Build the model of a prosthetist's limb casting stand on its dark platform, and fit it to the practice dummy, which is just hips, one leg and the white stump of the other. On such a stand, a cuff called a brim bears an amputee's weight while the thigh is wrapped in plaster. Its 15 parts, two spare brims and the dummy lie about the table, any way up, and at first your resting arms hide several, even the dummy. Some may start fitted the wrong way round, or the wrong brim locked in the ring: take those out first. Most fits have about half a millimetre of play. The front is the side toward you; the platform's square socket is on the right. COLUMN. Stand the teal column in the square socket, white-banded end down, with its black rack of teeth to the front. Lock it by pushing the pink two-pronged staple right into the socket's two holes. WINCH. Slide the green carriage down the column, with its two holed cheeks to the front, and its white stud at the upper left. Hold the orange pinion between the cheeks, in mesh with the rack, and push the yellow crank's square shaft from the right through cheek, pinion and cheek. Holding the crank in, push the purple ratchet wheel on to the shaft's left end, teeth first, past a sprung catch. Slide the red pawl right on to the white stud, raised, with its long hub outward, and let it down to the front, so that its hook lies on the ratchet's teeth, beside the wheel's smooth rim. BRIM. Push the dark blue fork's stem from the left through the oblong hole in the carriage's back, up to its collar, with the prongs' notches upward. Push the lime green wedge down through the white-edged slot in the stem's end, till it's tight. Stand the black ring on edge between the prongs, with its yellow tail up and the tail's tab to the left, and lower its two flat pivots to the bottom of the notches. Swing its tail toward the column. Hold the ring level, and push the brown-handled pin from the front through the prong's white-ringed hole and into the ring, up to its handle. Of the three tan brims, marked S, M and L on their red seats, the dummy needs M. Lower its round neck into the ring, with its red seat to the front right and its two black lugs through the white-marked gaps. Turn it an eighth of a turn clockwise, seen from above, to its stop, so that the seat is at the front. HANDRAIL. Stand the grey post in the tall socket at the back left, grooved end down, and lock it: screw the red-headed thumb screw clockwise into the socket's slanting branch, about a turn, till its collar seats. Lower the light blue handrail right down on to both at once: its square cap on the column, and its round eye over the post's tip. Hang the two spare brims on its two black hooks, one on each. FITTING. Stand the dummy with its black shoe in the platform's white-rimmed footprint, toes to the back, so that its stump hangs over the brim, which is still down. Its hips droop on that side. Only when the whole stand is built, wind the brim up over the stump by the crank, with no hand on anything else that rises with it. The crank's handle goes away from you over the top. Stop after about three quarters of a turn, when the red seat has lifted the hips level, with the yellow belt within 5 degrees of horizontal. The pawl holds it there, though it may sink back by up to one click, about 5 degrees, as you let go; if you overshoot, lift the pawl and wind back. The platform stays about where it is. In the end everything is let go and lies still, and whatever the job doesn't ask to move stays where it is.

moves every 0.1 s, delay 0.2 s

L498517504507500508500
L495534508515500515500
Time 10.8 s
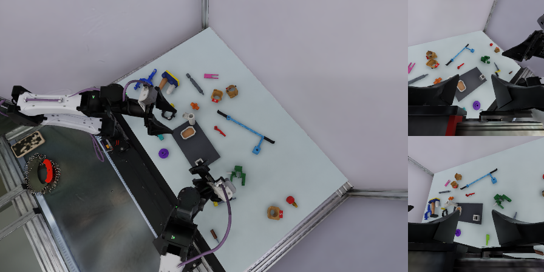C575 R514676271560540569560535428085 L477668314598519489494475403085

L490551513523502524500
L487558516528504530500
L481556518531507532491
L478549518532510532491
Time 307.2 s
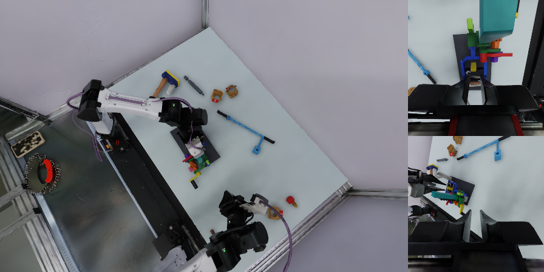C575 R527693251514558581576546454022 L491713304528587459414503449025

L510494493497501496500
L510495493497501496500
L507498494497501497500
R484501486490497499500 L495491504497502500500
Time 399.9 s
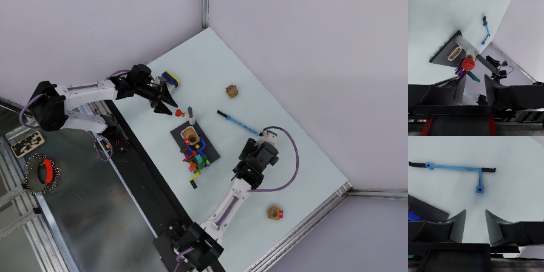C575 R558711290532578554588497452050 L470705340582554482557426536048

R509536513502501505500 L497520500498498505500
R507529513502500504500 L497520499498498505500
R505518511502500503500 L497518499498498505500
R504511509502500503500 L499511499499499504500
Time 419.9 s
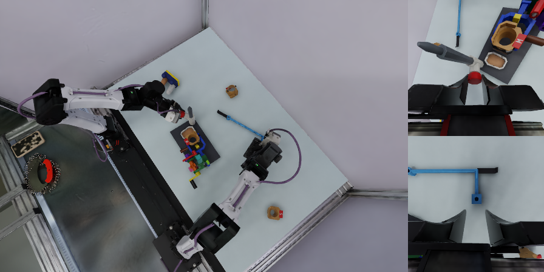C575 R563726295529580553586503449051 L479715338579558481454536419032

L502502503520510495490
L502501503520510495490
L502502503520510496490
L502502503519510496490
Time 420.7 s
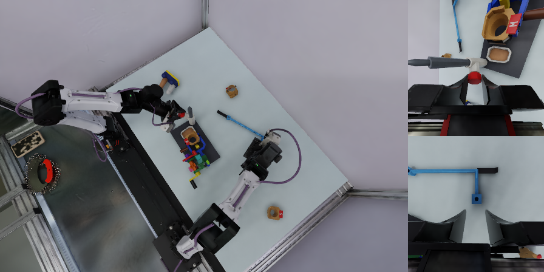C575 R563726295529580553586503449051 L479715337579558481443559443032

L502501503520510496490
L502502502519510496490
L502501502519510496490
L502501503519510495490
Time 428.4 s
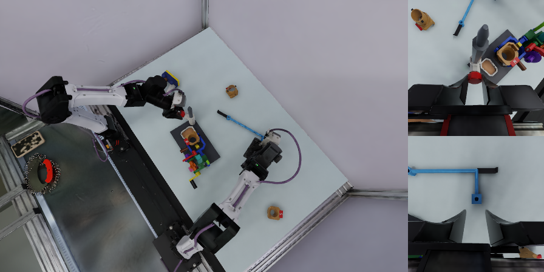C575 R563726295529580553586503449051 L479716338580558482484492402032

L501500502516509496490
L501500502516509496490
L501500502516509495490
L501500502516510495490
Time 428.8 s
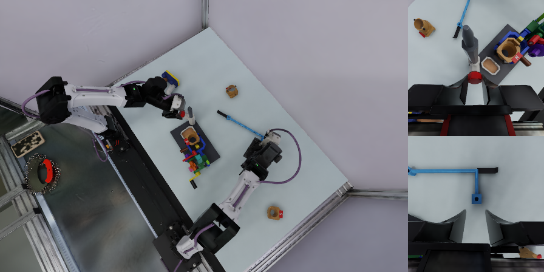C575 R563726295529580553586503449051 L479715338579558482476503403032

L501500502516510495490
L501500501517510494490
L501500501517510494490
L501500501517510493490
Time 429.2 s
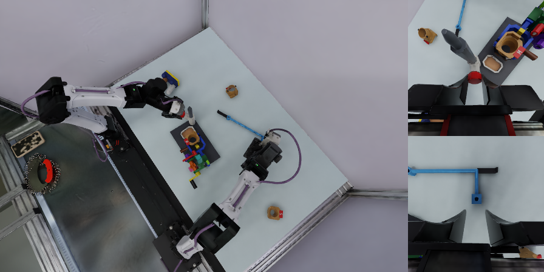C575 R563726295529580553586503449051 L479716338578560482467515407032

L500500500500500500490
L500500500500500500490
hold
hold
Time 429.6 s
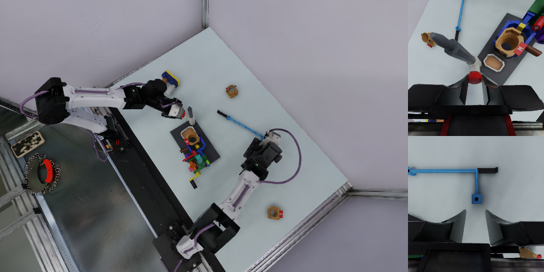C575 R563726295529580553586503449051 L479716338578560482464520409032

R504509506
R509517512
R511523516
R513523518
R512513517
R512503517503501498500
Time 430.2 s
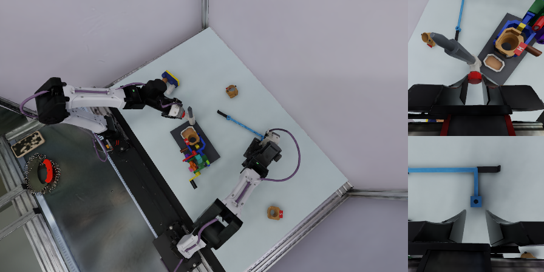C575 R564732296527581552586504449051 L479716338578560482464520409032

R511496516504501497500
R509496514504501497500
R506497510503501498500
R505497509
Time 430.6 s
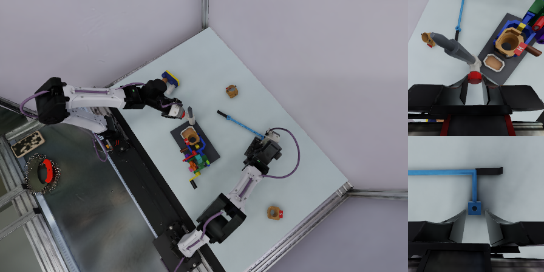C575 R566736298527581552586504449051 L479716338578560482464520409032

R504498508
R504498508
R504497508
R504497507
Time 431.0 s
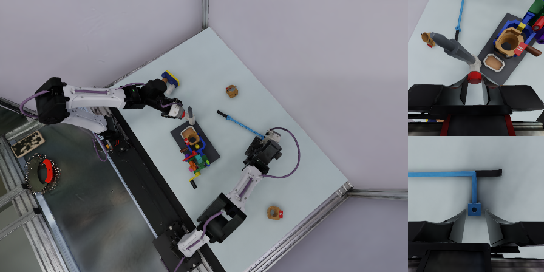C575 R567736299527581552586504449051 L479716338578560482464520409032

R503496505
R502497503
hold
hold
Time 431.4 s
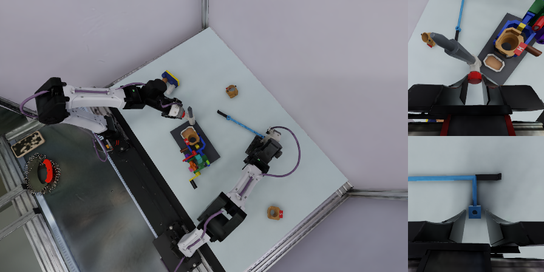C575 R568735300528580553586504449051 L479716338578560482464520409032

hold
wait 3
R499500499500500500465
R499500499500500500465
R499501499500500500474
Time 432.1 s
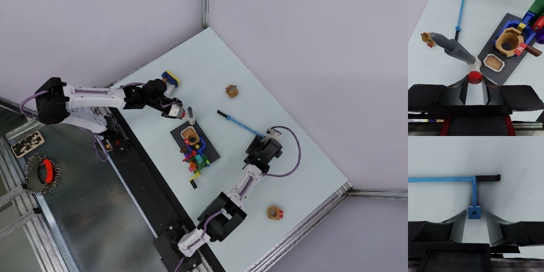C575 R568735301529579553586504448046 L479716338578560482464520409032

R499501499499500500488
R499501499499500500488
R499501499499500500488
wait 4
L500500500500500500520
L500500500500500500520
L500500500500500500519
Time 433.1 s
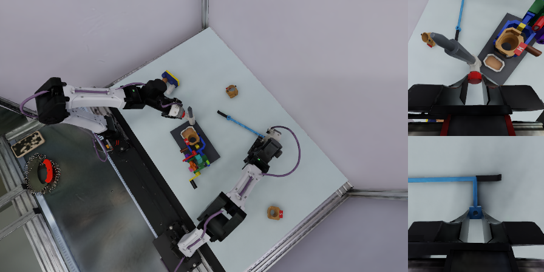C575 R568735301529579553586504448029 L479716338578560482464520409032

hold
L498502499
L499502499
L499502499
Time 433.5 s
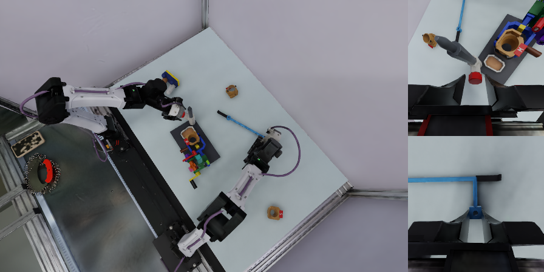C575 R568735301529579553586504448029 L479715338579559483464520409050

L499502499
L499502500
R497493496498500502490 L485498498498501502500
R494486492496500503490 L472494497497503504500
R490469490495501504490 L466477500494501499500
R486453490496502505490 L463463504492499493500
R474441491496504506490 L473457503485498482500
R463431493497506506490 L482459499479500474500
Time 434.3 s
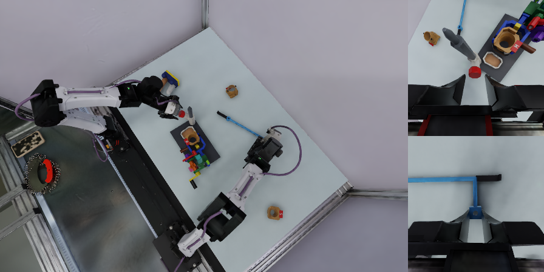C575 R567734299527583549585504447029 L475710339580558482466519408050

R453427493497509505490 L483475492476504474500
R448430492497512505490 L484483488477507475500
R448438488497516504490 L484485485482509479500
R450446483496519504490 L484485484486510481500
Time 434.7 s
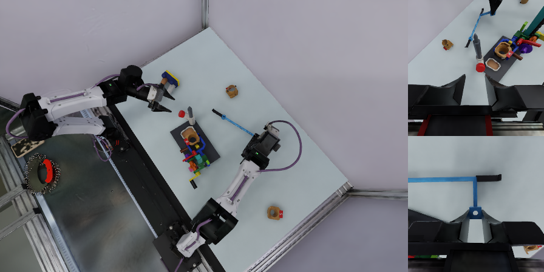C575 R557721297525588541583503444029 L468700343591536481475512404050

R455450480496522501490 L484490486490508486500
R458450479498524499490 L484498488491506491500
R462449480500525495490 L488501490494504495500
R464447480502526493490 L492501492496503498500
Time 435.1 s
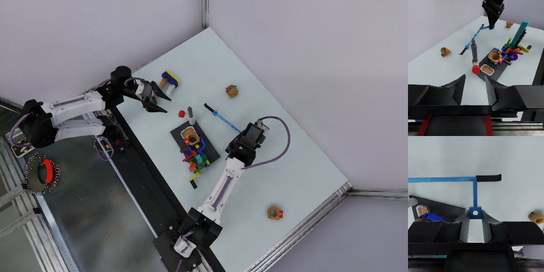C575 R541709295527591531574501433029 L464697342595517473472504404050

R467447481505526490490 L495501493497503499500
R469447481507525488490 L495503495497502500500
R468446482511523485490 L495504496497501500500
R467445481513521484490 L495505497497501501500
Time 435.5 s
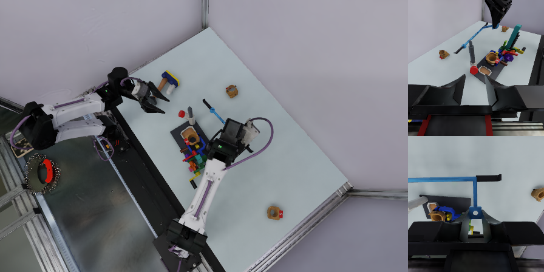C575 R529698292538590523561495421029 L463696340595513471470503405050

R459445481515516484490 L496506497
R454447480516511485490 L497504497
R452461481514504488490 L498504498
R453473482513498490490 L499503499
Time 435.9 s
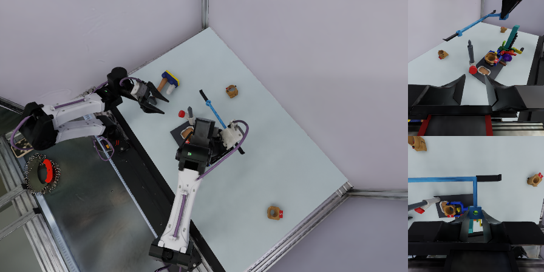C575 R515683290553580527550496413029 L462696340595512470469502405050

R470495486509498494490 L499502500
R485510491506499496490
R499516496505502498490
R505517497504503498490
